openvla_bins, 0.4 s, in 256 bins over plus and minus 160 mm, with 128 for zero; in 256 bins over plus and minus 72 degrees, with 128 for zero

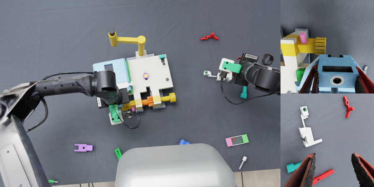R 361 -99 905, 0 -29 96, 24 -93 -28, 44. L -92 34 912, 3 27 96, -98 20 -3, 42. Camera 1035, 0 -26 -97

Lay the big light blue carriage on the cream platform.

128 128 128 128 128 128 115 195 128 129 129 126 129 0
